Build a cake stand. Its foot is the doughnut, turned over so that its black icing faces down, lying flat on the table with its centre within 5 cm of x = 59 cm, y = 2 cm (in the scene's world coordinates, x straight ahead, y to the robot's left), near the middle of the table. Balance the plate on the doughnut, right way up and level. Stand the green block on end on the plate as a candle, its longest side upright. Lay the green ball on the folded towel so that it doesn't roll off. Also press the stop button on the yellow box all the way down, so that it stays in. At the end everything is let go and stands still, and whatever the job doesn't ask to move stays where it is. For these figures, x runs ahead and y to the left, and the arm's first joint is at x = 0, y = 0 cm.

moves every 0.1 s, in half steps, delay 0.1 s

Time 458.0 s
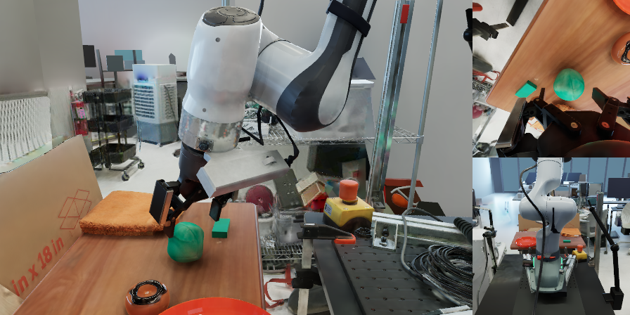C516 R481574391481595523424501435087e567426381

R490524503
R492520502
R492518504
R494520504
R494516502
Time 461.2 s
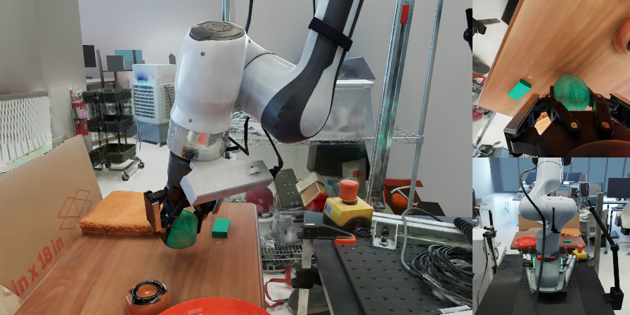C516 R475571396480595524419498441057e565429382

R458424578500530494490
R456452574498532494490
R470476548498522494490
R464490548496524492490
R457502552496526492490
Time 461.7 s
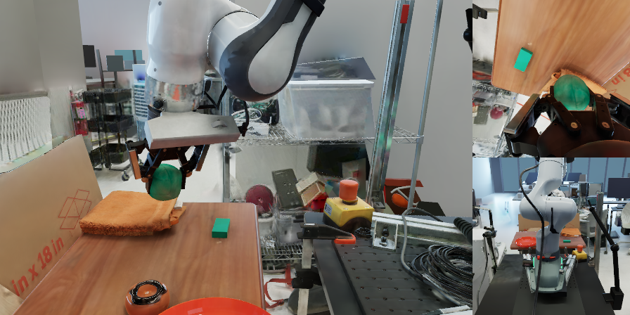C516 R467560410484594529410498456057e567427385

R445504563496532492490
R454506548496524494490
R451516553496526494490
R451526557496530496490
R447530561496532496490
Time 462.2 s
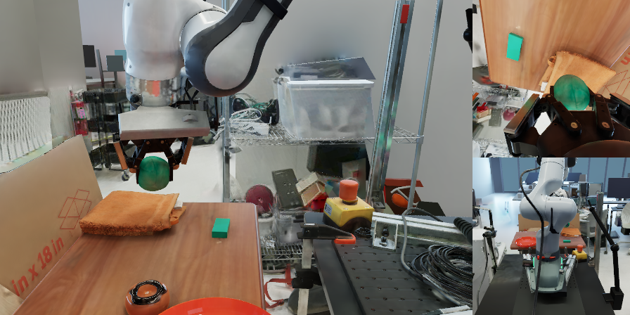C516 R460561421490595531404499472057e562433388

R449540557496530496490
R456546546496526496490
R464548534496522496490
R471540522496518496490
R479536513494512494490
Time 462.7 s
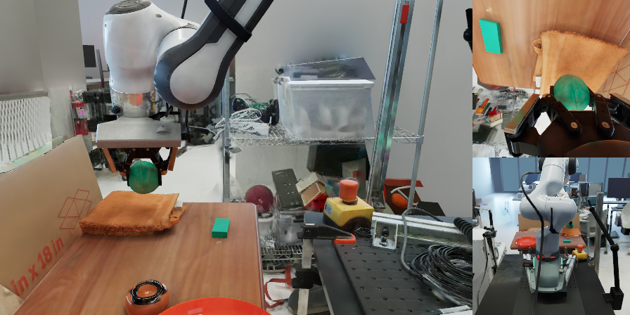C516 R453567431494594533401498485057e555442390

R486530505494510494490
R492526500494508496490
R496524500494508496490
R498522498494506496490
R498520498494506496490
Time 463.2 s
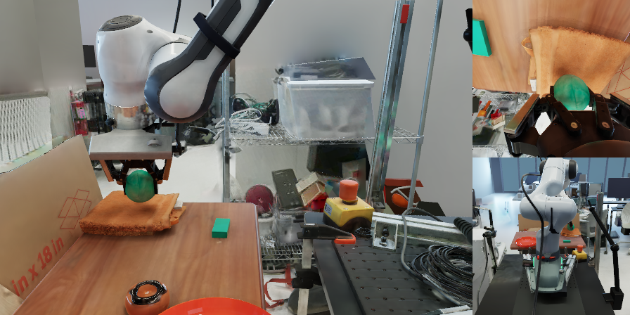C516 R451572433495594533401499488057e552447391

R498520496494504496490
R500518494494504496490
R500512494494504496490
R500508494494504496490
R500504494494504498490
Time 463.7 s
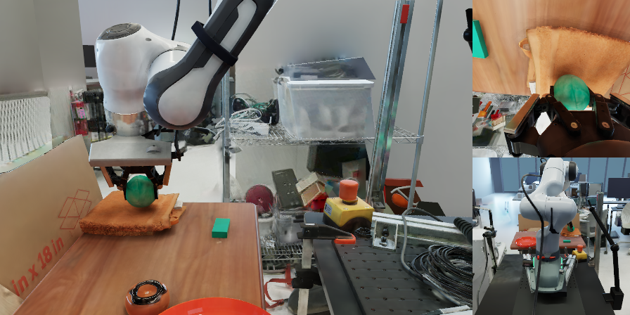C516 R450575433495594533401499488057e551449391

R500502494494504498490
R502502494494504498490
R502502494496504496490
R502502496
hold
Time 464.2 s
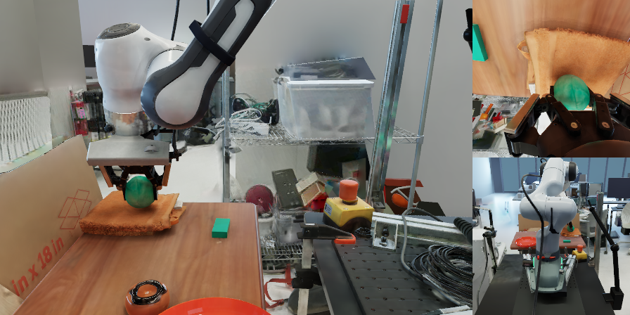C516 R451575433497595531400499491057e551450391

R500500496
R500500496
hold
hold
hold
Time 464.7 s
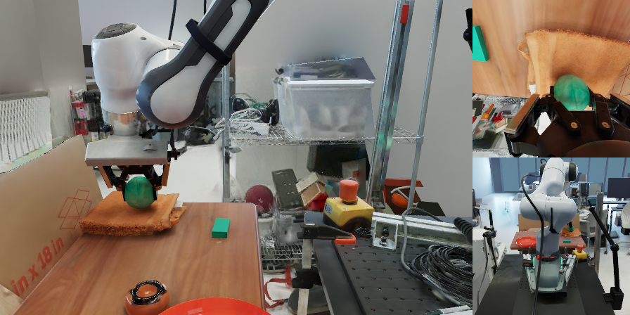C516 R450575432498595531400501490057e550450391

hold
hold
R502500500500500500526
R502500500500500500526
R502500500500500500526
R502500500500500500519
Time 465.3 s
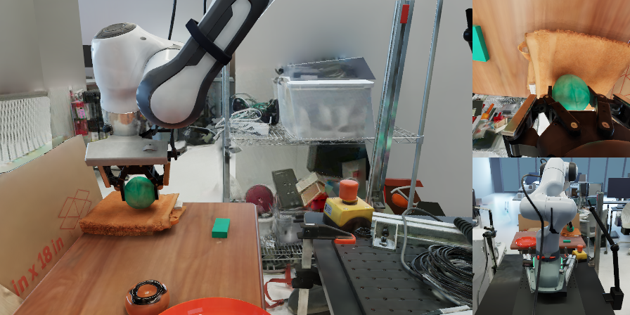C516 R450575432498595531400501490072e550450391

R502500500500500500510
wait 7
R505464484500498502500
R508426468502496502500
R517416443506490506500
R528414422510486505500
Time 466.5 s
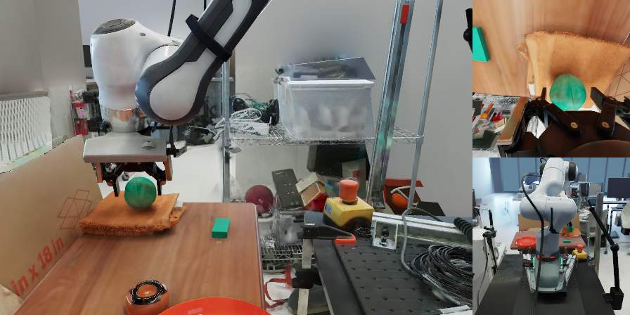C516 R449570429496595531401499489083e552447390

R534436430510486505500
R542462428515484509500
R544482428517482511500
R546496421519480515500
R546500414519478515500
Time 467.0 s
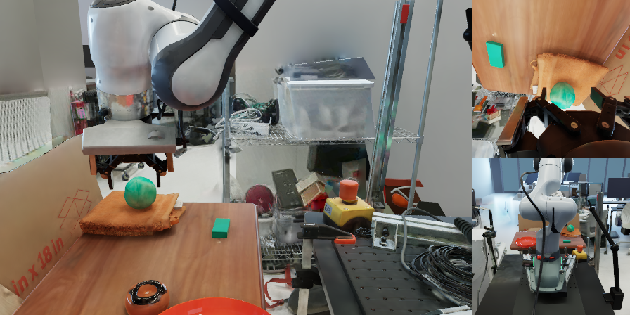C516 R453564415490592537403498477083e557438381

R543498408517478515500
R543496408517476515500
R533490432513482513500
R533490434513484513500
R530490430513482513500
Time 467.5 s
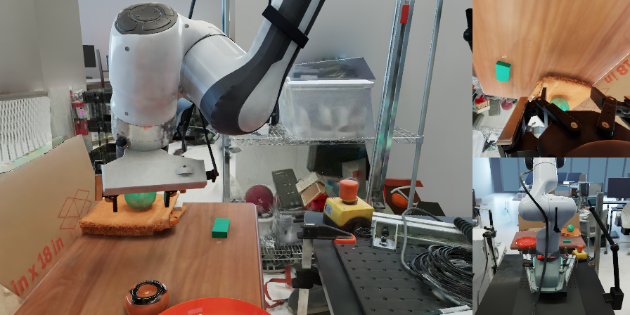C516 R460567399480587545407496465083e559434370

R532494420515478515500
R527494433511484511500
R528494428511484511500
R526494425513482511500
R530494418517478513500
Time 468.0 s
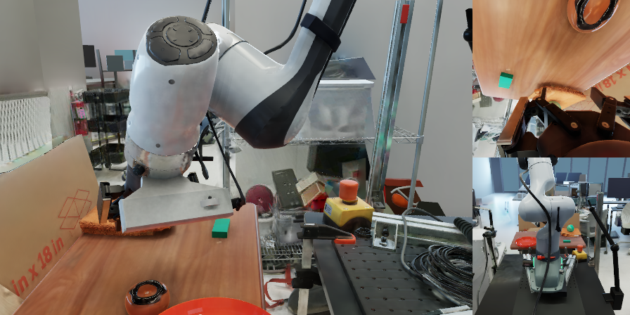C516 R464568386470581550411496454083e562432361

R527492437513484511500
R529492434515484509500
R529492432517484511500
R528492428519482511500
R523492441516486509500
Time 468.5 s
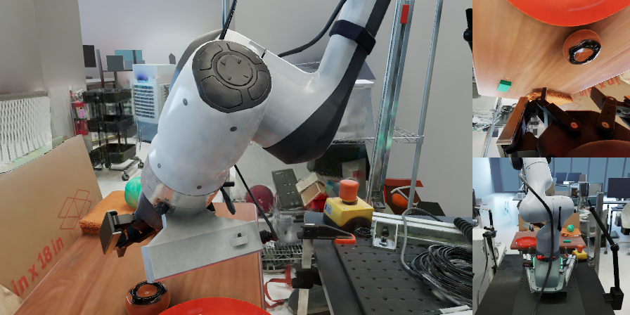C516 R469570371461574554417497444083e565432352

R519492447515488509500
R516492457513488509500
R512494461510490507500
R510498467508490508500
R508498470508492508500
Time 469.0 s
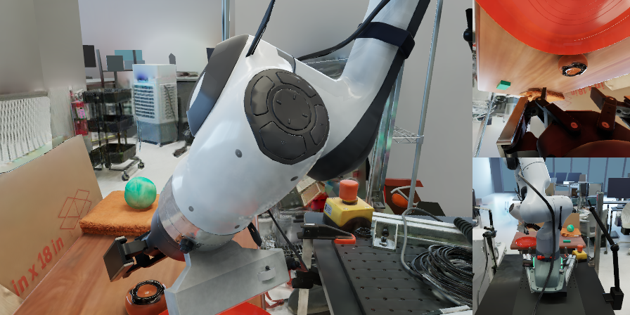C516 R472570362455569557421499439083e567432346

R505498476506492508500
R505500478506494506500
R503500478506494506500
R503500478504494506500
R503502478504494506500
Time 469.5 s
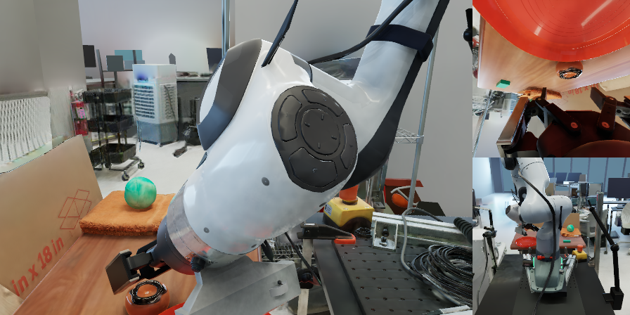C516 R474570359453566558423501437083e568432344

R501500482504494506500
R499500486502494506500
R497498490502496506500
R498498494500496506500
R498498494500496504500
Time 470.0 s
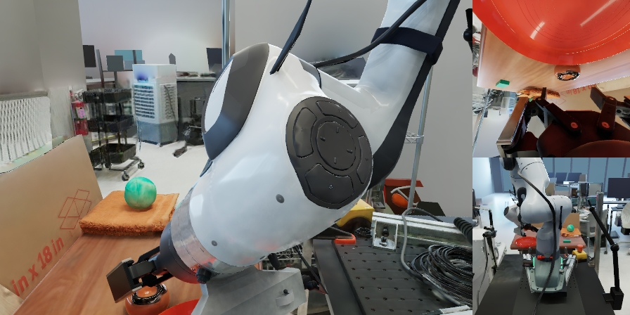C516 R474570357452565559423501436083e568433343

R498498494
R500500494
R500500496
hold
hold
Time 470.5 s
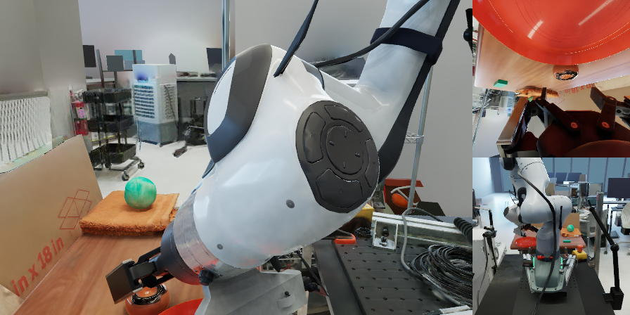C516 R474570356450564558424500435083e568433342

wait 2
R492520508
R487536515
R483548519
R477552521
R475542513
